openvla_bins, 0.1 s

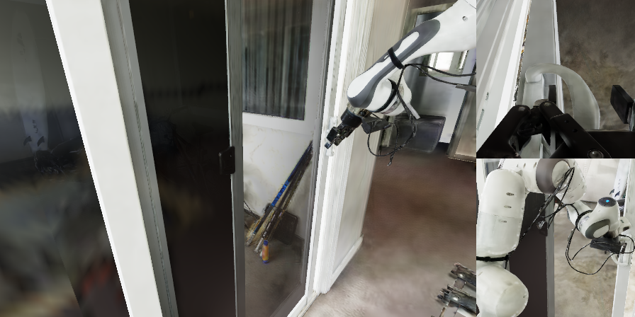R 384 -57 940, -29 69 66, -80 21 -57, 56. Camera 539, -2 -94 -35

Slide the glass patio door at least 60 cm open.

128 128 128 128 128 128 135
